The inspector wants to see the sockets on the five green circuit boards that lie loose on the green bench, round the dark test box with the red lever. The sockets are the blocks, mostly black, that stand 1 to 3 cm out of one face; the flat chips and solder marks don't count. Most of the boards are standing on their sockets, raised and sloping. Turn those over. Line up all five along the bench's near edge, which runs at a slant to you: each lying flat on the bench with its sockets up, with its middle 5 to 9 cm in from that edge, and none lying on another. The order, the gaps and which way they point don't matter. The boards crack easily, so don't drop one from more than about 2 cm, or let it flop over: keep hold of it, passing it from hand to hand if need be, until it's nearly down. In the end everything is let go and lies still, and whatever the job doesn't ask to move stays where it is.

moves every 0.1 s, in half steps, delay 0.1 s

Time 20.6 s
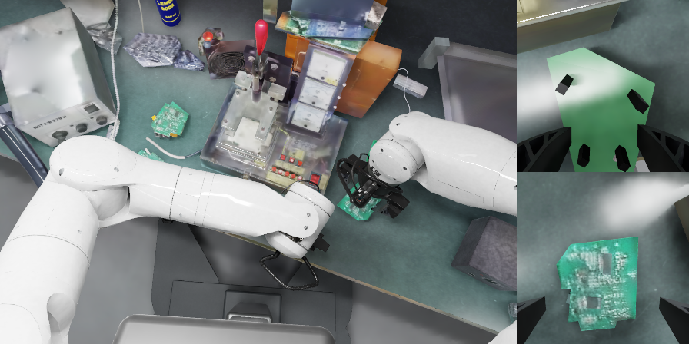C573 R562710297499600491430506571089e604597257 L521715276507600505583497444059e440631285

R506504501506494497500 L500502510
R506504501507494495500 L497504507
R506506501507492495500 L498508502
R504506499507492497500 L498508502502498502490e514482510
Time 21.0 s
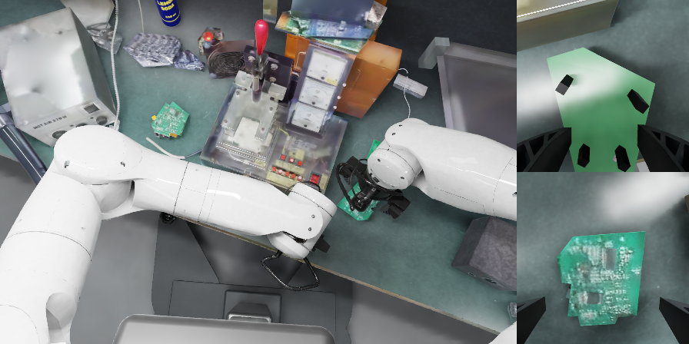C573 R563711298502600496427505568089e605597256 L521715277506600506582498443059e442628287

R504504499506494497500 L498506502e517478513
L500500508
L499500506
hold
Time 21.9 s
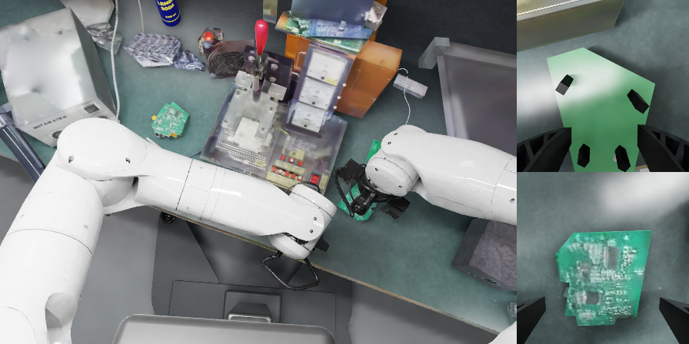C573 R563712298504600499425503566089e605597256 L521717277505600507583500444059e444626289

R499512496 L500506498e511488506
R500512498 L499504504500502502490
R502510498 L500504502
R502510498 L500504500
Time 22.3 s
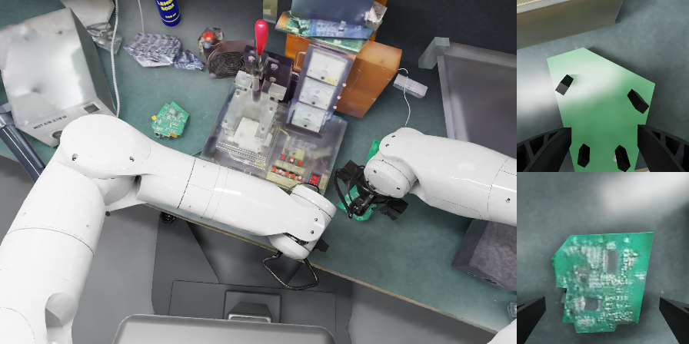C573 R563714298504600500425503567089e604598257 L521718277505600507583500444059e445624289

R502510498 L500504498
R502510498498502498500 L500506500
R500508498 L500506500
R500508498 L500504498
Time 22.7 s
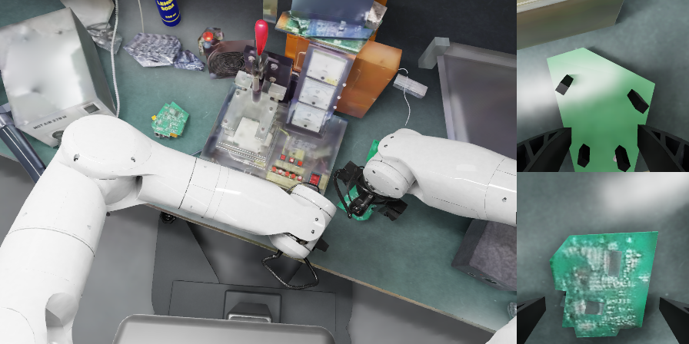C573 R564716298504600499426504567089e603599258 L521719277505600507583500444059e446624289

R500508498 L502504498e507492505
R500510498 L502506498e509490504
R500510498 L500504502
R502508498 L498504502
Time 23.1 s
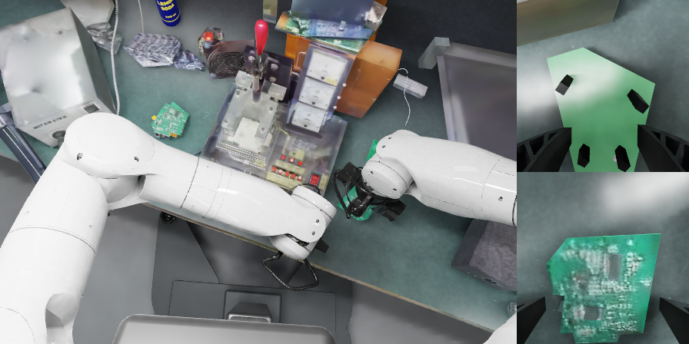C573 R563717298504600499426504567089e603599258 L521720277505600507582500443059e447624290

R502506500
R500504498
hold
hold
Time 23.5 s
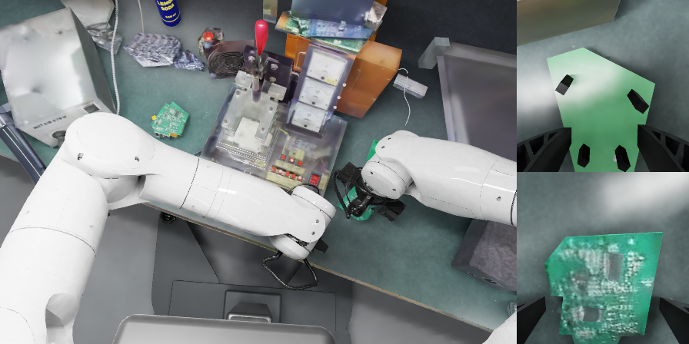C573 R564718297504600499426504567089e603600258 L521720277505600507582500443059e447624290

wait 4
R500500500500500500467 L500500500500500500532
R500500500500500500467 L500500500500500500532
R500500500500500500481 L500500500500500500522
R500500500500500500487 L500500500500500500505
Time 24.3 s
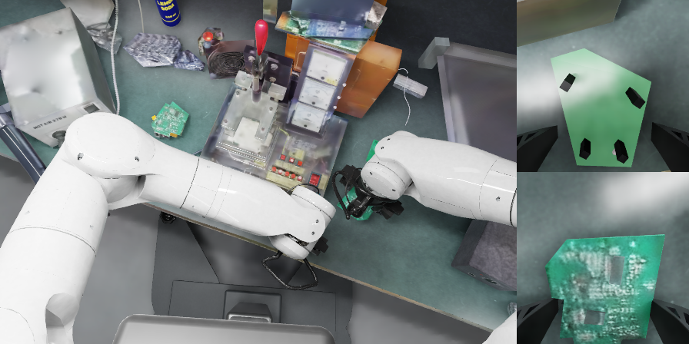C573 R564718297504600499426504567069e603600258 L521720277505600507582500443089e447624290

R500500500500500500487
R500500500500500500487
hold
R497488494 L500486502501500496500
R492478489498502502490 L503472504504500489500
R488474488490512512490 L506468509508502476500
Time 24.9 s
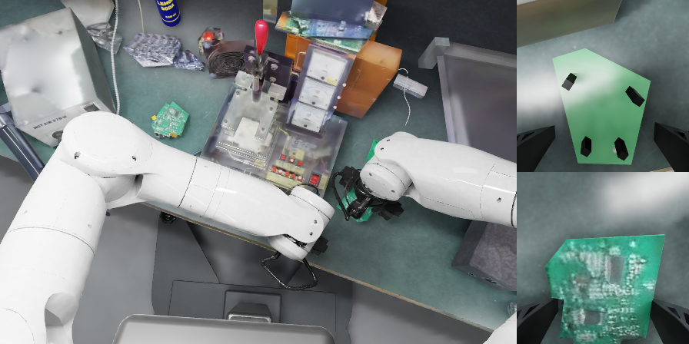C573 R563716296504600497426505567069e603599258 L521718277508599508582498443089e443623290

R486476488483520519490 L506472509510506466500
R489478496483522519490 L498476511510506466500
R489480494482524522490 L496478509510504466500
R486480492480524522490 L498478511511504463500
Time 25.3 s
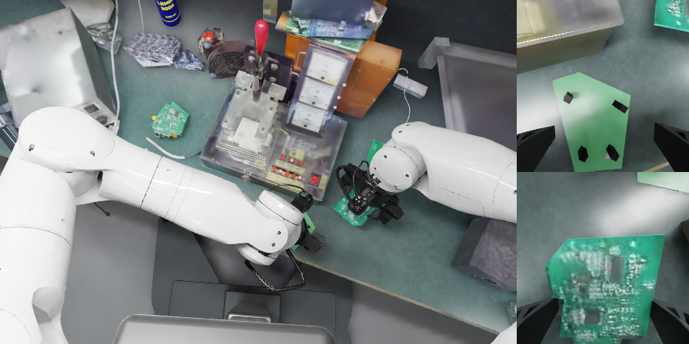C573 R558712292486598484437504577069e605599255 L524712280535592515577481439089e430621290

R488482492479524520490 L495480507510504466500
R484482493480524522490 L497480507510504466500
R484482493480524522490 L500480508510504466500e433510470
R482482493480524522490 L497480507510504466500e437512467
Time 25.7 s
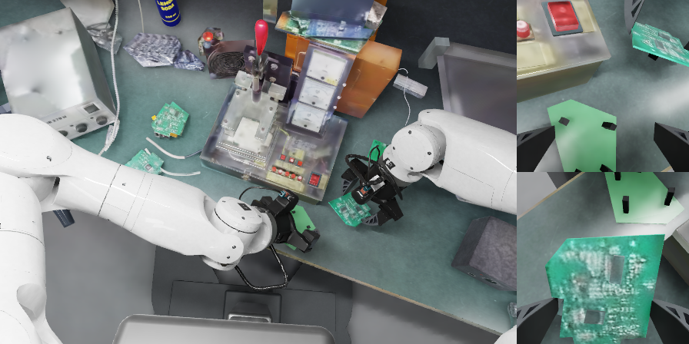C573 R554708289467590472450508586069e606600254 L525707283560577521567467433089e417620286

R480482493480524522490 L497480507508502464500
R481482495479524520490 L499482506508504466500
R481480497479524520490 L498482509510502468500
R479480498480522522490 L498482509510502466500
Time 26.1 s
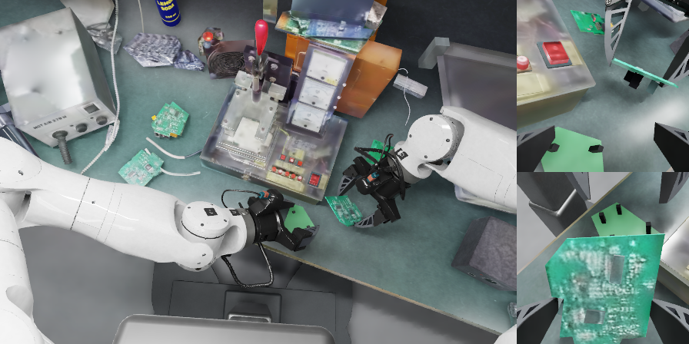C573 R549704287447578466464516592069e606602253 L526701285579556524553455428089e407622280

R477480498480522522490 L499482506510504466500
R476480500478524522490 L500482510510504466500
R474480503478524522490 L501482508510504466500
R474482503480522522490 L500482510512504465500
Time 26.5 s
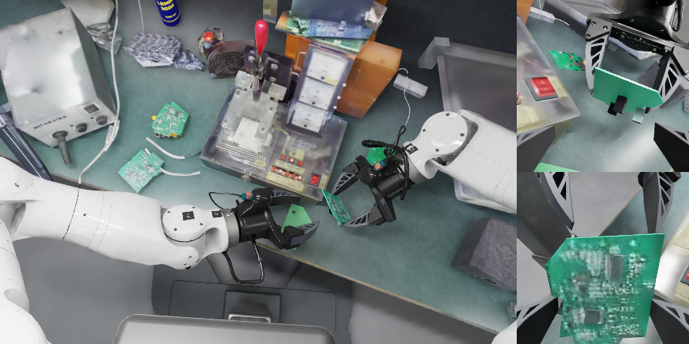C573 R543699286429561465476526593069e605606253 L527695286592530524537449423089e404626276

R474480503480522522490 L504478509512504465500e501538473
R472478505480522522490 L506478509510504466500e509542474
R473478507480522522490 L505478507508502464500
R475482507481520520490 L506482509508502468500
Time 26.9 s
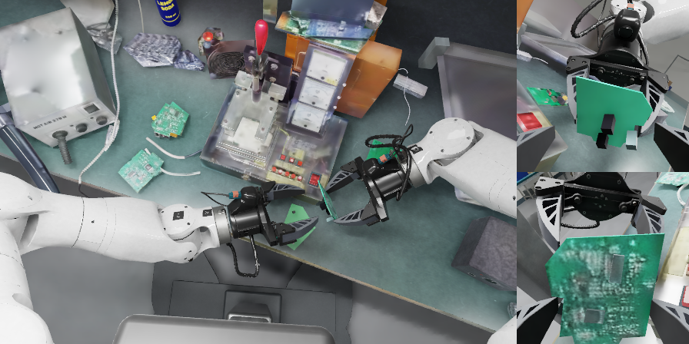C573 R538695287416544469485536592069e604609253 L528690288597505523522448418089e405632272

R477484506483520517490 L507482507509504472500
R476482504483518517490 L508480509507502474500
R478482502483518517490 L508480511507502474500e522546465
R478484502488512512490 L508482511505502483500e508534468
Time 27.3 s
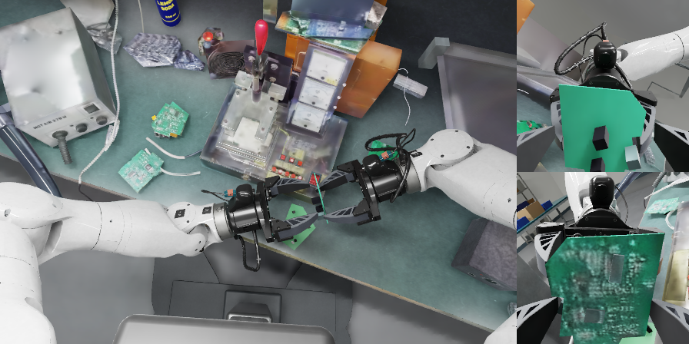C573 R532690288406526478493548587069e604613252 L529684290596480518506451413089e410639269

R480484500493508507490 L505486513499498494500
R488490502 L505488505
L503494504
L500498502
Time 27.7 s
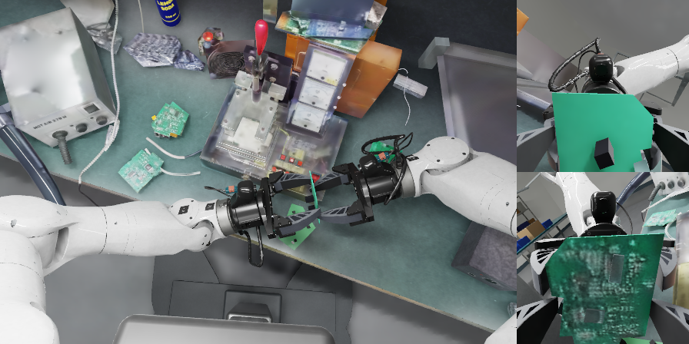C573 R529689287405522480494551586069e604614251 L530682291596478519505451413089e411642266

R503498504
R503498504
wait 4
L500500500500500500469
L500500500500500500469
L500500500500500500482
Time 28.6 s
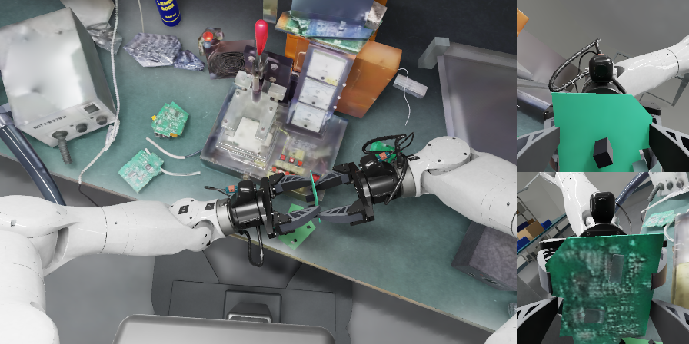C573 R529688288405522480494551586069e604614251 L530682291596478519506451413072e411642266

L500500500500500500487
L500500500500500500487
L500500500500500500487
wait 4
R500500500500500500521
R500500500500500500521
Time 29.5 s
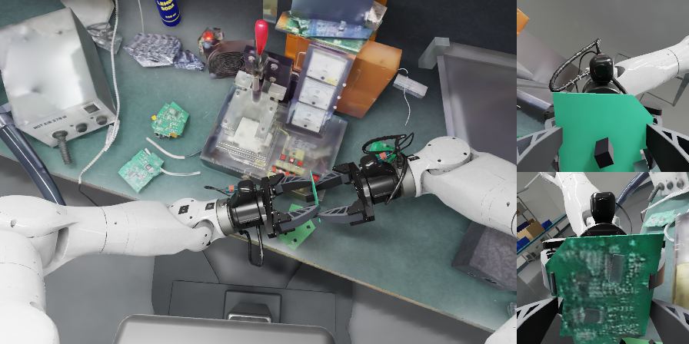C573 R529688288405522480494551586075e604614251 L530682291596478519506451413072e411642266

R500500500500500500514
hold
hold
hold
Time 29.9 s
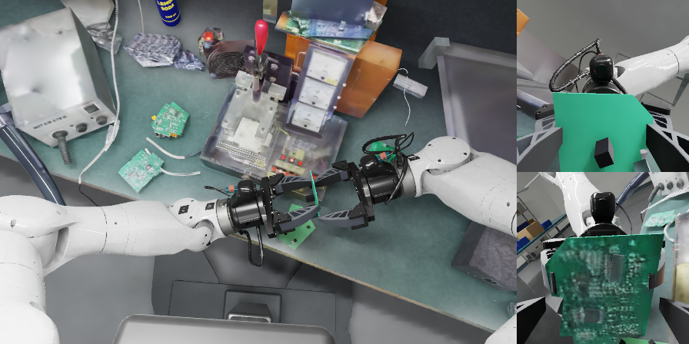C573 R529688288405522480494551586089e604614251 L530682291596478519506451413072e410641266

hold
R509502504 L489506498499500504490
R520504510 L479512498497498507490
R523508512501500494500 L473516497491494518490
R520512510502500487500 L475518497487492529490
R523510512501500486500 L473512497487494531490e445464488
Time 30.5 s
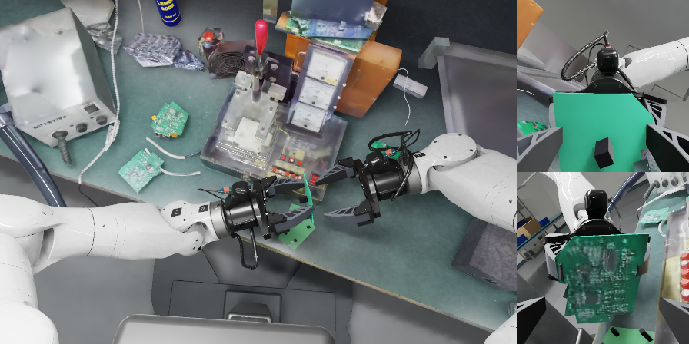C573 R533689290405526481496550586089e604613251 L526685291597489523514447416072e405638265

R523510512501500486500 L473512499487494531490e450466485
R523510512503500485500 L472510503489490527490
R525510512503500483500 L474510501489492527490
R522508510503500483500 L474512501489494527490
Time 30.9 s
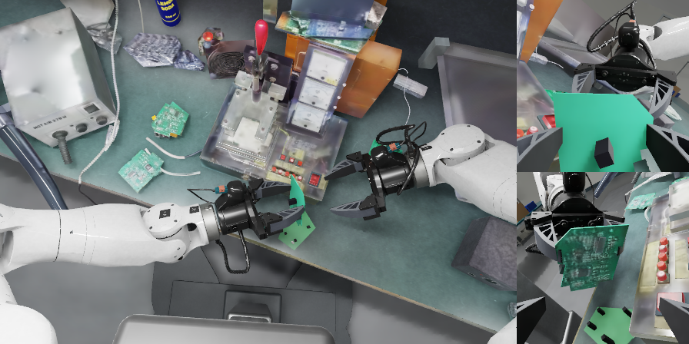C573 R539692293409538482503548587089e605610251 L520690291594516529533444424072e395630264

R522508510503500485500 L474510503489494527490
R522510510501500486500 L476510502489494527490
R523510512501500484500 L476508502490494524490
R523510512503500483500 L474510503490492524490
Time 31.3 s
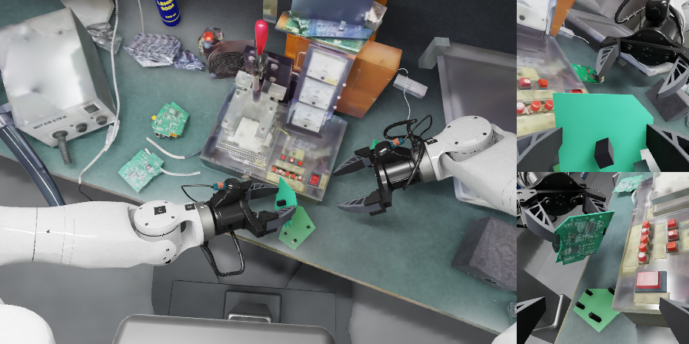C573 R543694296414549483509546588089e606607251 L515693292588537531547446430072e391624263

R522510510503500485500 L474512503490492524490
R522510510503500483500 L478510502490494522490
R522508510503500483500 L476512504490494522490
R522506510503500485500 L477510506492494522490
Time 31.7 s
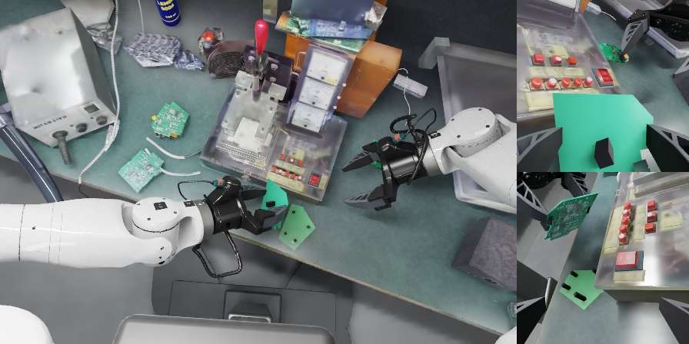C573 R548696299421559485515542590089e607605251 L509697292577555531561451437072e389621264

R524510510503500483500 L477508506492494522490
R522510510503500483500 L479508506492496520490
R520508510503500483500 L479508508492496520490
R522510510501500484500 L478508510492494520490e502502502
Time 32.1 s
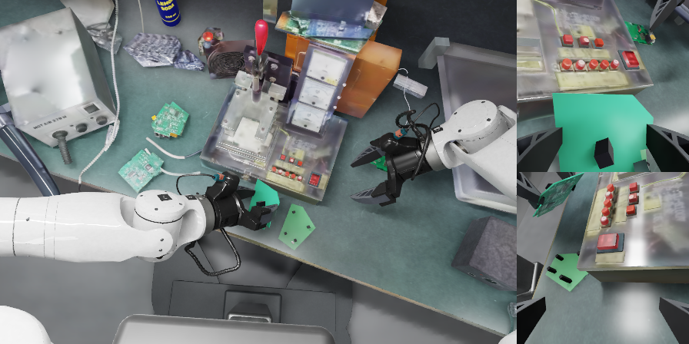C573 R553698302429569487520537590089e607603250 L503700293565570530571458444072e389619265

R523508512503500483500 L481506508493494518490e505504503
R523510512503500483500 L480510504491494518490
R522508510503498483500 L480512504491496518490
R524510510503500481500 L481508510493496518490
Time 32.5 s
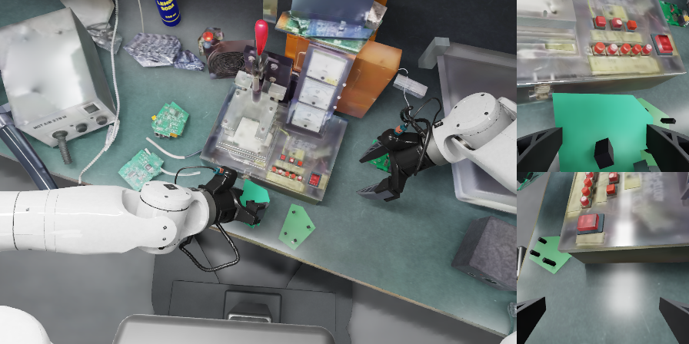C573 R559700304439578489525532591089e607601251 L498702294553580527579465449072e390619267

R520508510503500483500 L479510510493496518490
R520508510503498483500 L482510512495496515490
R522508510503500483500 L480512512495496515490
R520508510503500483500 L479512510493496518490
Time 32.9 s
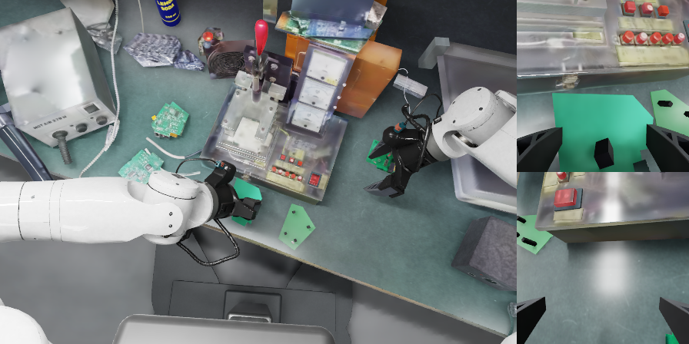C573 R563702307448585491529527592089e607599251 L493705295543587524584472453072e392618269

R522510508503500481500 L478510512493496518490
R520508510503500481500 L480510514495496515490
R518508511503498483500 L480512514495496515490
R520508510503498483500 L480512512494496513490
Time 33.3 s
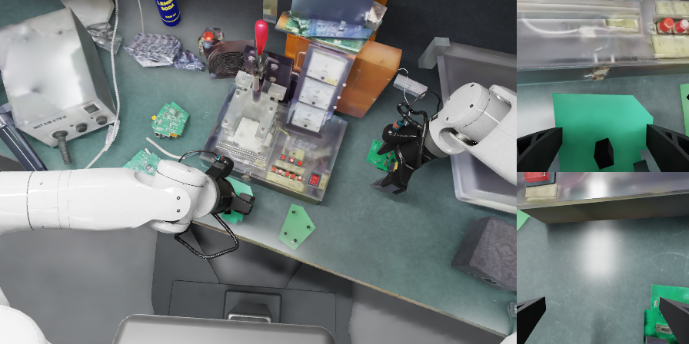C573 R569704310461592494533520592089e607598252 L487708297529594520589482458072e394618272

R522508508503500481500 L480510514494496513490
R511504504500500490500 L487506508498498509490
R509504504500498492500 L494506509497498507490
R516506507501500486500 L487510508496498511490
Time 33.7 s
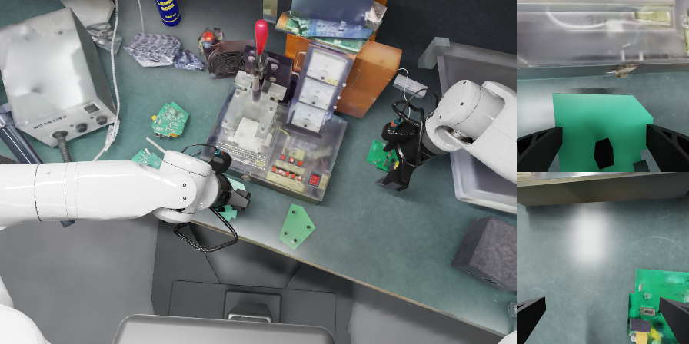C573 R573705312470595496535515592089e607597253 L484710299521596517591487460072e396618274

R513506506502500487500 L488508510498498509490
R509506504502498489500 L489506508497498507490e506508501
R513506504502498489500 L487508508498498509490
R509504504500498490500 L491510506497498507490
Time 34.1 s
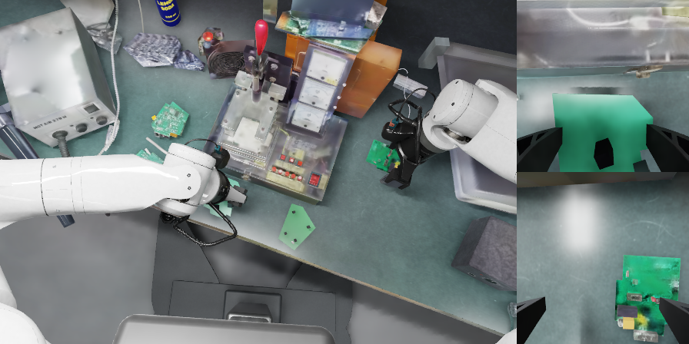C573 R576706313479598498536510593089e606597254 L481711301515598516592492462072e398619275

R509504504500500492500 L494508503497498505490
R509504504502500491500 L493506505497498505490
R511504502500500492500 L493506505497500505490
R506504501501498494500 L493506507499500506490
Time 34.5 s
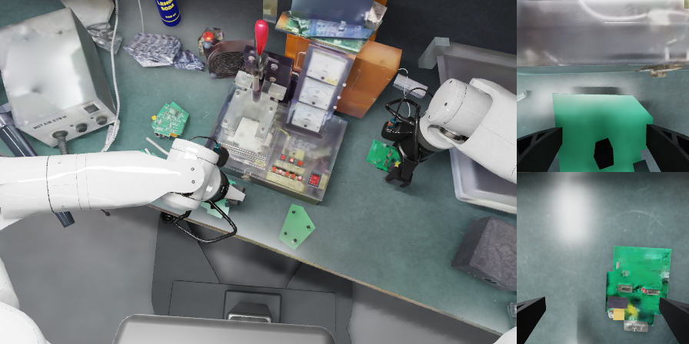C573 R578706314485599498537507593089e605596255 L479713301511599513593495463072e399620276

R507504503501500494500 L495506505499498504490
R506504501499500494500 L496506503499498504490
L496504503
R504502501501500496500 L498504500
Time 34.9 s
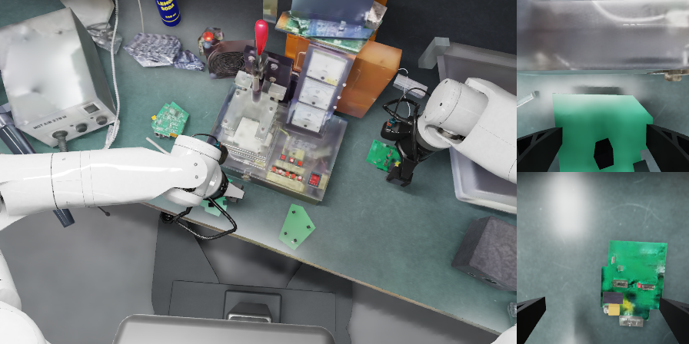C573 R580707315488599499537505593089e605596256 L478713302508599513593497464072e401620277

R506502501501500494500 L494506501498500502490
R504502499 L493508503497500505490
R504504501501498494500 L494506503
R507504503501500494500 L496506503499498504490
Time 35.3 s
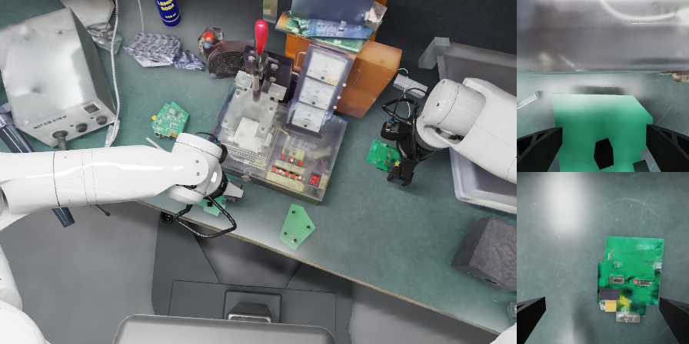C573 R581707316492600500538503592089e605596256 L477714303506599512593498464072e401620277

R504504501499500494500 L496508501
R506504501501500494500 L498508502
R506506501501498494500 L498508500498500502490
R504506497 L498510500
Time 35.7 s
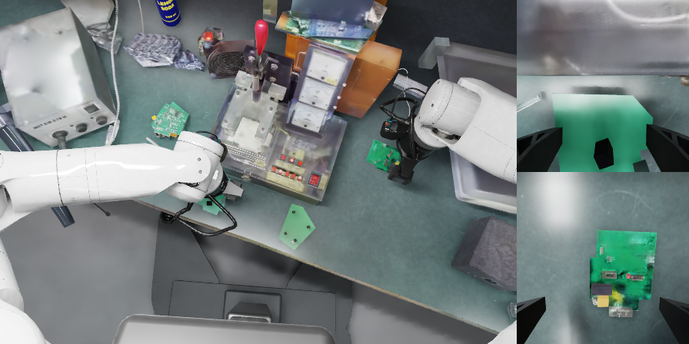C573 R582708317496600501538501592089e604596257 L476715303504599511594500465072e402620278

R504506499499500496500 L498508500
R504504497 L498506498
R499504496 L500504498
R499504496 L500504498
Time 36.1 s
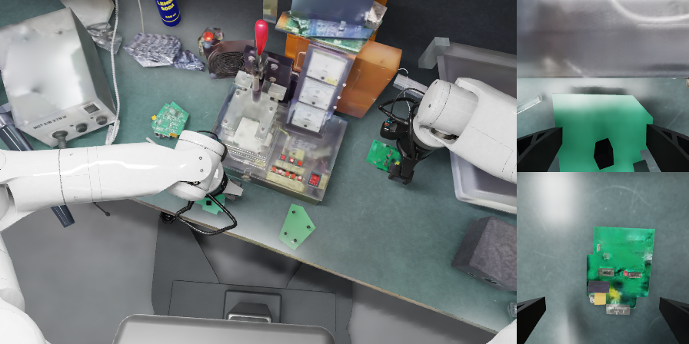C573 R583708317498600501538500592089e604596257 L476716304504599511593500464072e402621278

R499504496
R499504496
hold
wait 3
R500510498500500500460 L500504500
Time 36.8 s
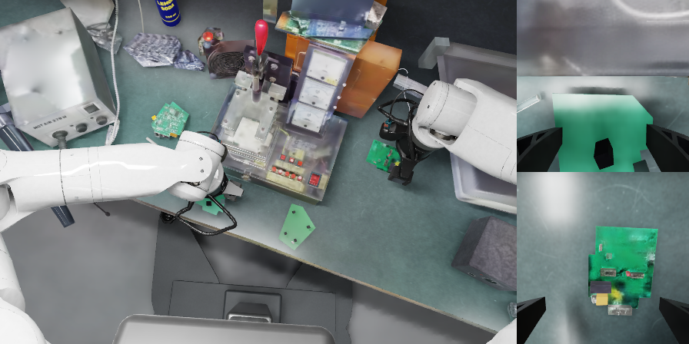C573 R583708317498600501538500593089e604597258 L476716303504599511593500464072e403621278

R500518498500500500460 L500506500
R498518498500500500469 L500506498
R498514500500500500488 L500506498498500502490
R498514502 L500506500
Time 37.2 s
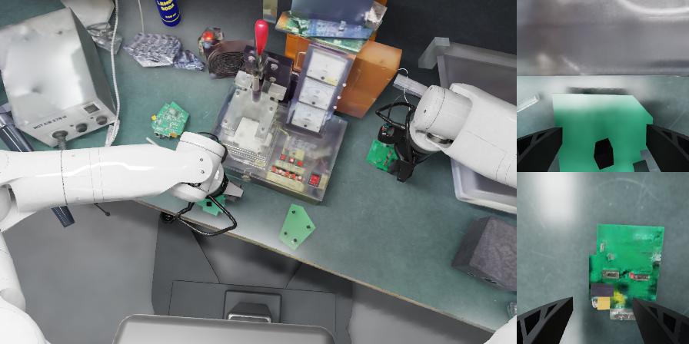C573 R583712316499600500538500593044e603598258 L476718303503599510593501464072e403621278

R498512502 L500504500
R498510502 L500504498
R496506503
R498506502 L500502500
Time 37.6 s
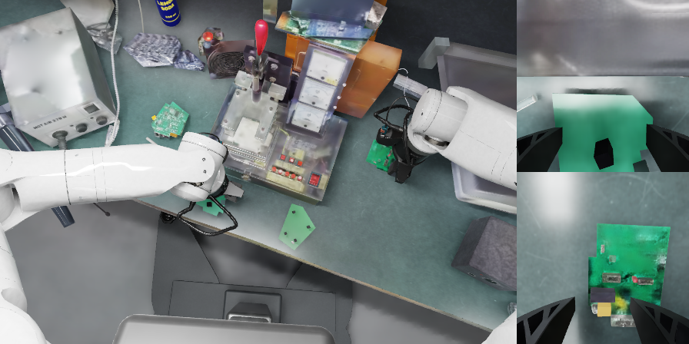C573 R583714316499600500538500593044e602599259 L476718303503599510593501464072e404622278

R498508502502502502500 L500502502
R498508502 L500504500
R498506500 L500504500
R498506502 L500504500
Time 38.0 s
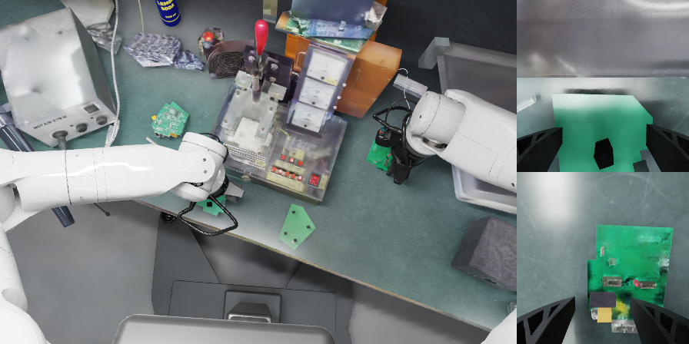C573 R583716316498600501538500592044e602600259 L476719303503599510593501464072e404622278

R496504503
R498504502
R498504502 L500502500
R498506502 L500504500
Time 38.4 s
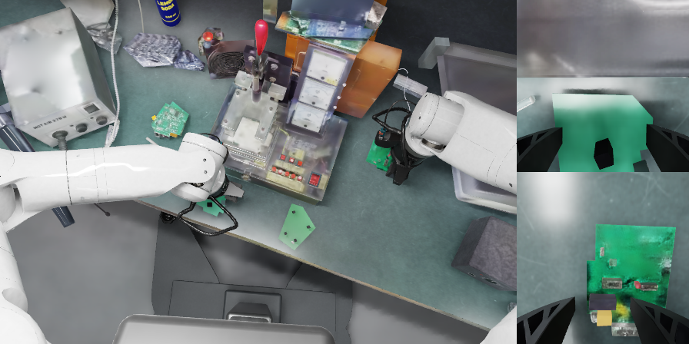C573 R583717316498600501539500592044e602601260 L476719303503599510593501464072e404622278

R496506503 L500504500
R496504503
R496504503 L500502500
R498504502
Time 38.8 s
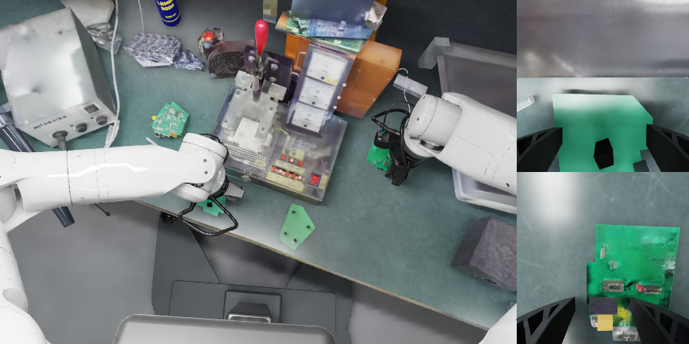C573 R583719316498600501539500592044e601602260 L476720303503599510593501464072e404622278

R498506502 L500504500
R498506502
R498504502
hold
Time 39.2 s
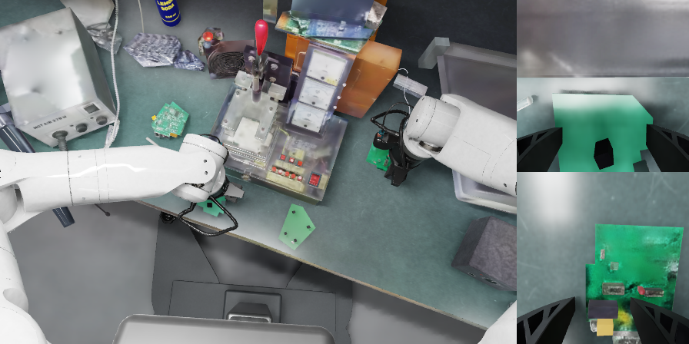C573 R583720316498600501539500592044e601602260 L476720303503599510593501464072e404622278

R496498503
R496498503
R496498503
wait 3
R500500500500500500465 L500500500502500500519
R500500500500500500465 L500500500502500500519
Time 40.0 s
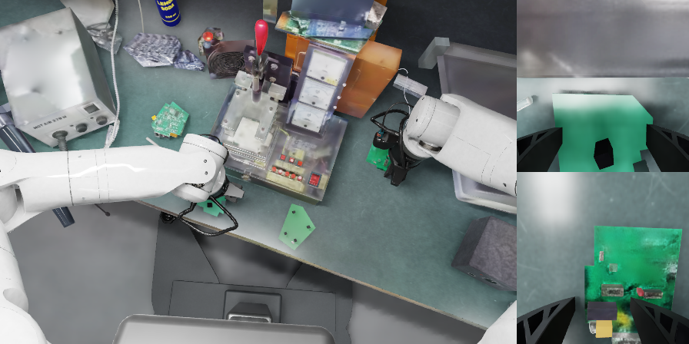C573 R583720316498600501539500592029e601603260 L476720304503599511593501464077e404622278

R500500500500500500480 L500500498500500500513
R500500500500500500488
R500500500500500500488
R500500500500500500488
